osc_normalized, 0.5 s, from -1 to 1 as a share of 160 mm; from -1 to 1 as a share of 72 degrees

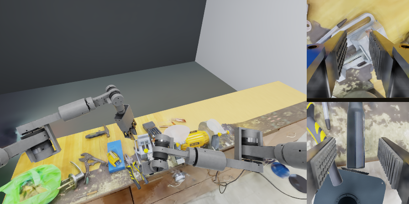R 403 9 58, 42 9 -91, 21 -98 0, 47. L 564 109 101, 6 -18 -98, 96 -26 11, 25. Base. Camera 56 -2 761, 77 0 -64, 0 -100 0

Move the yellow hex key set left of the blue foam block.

[-0.348, -0.331, 0.242, 0.002, -0.003, 0.001, -0.24, -0.505, 0.456, -0.007, 0.126, -0.006, -0.411, -0.68, 0.000, 0.000, 0.000]
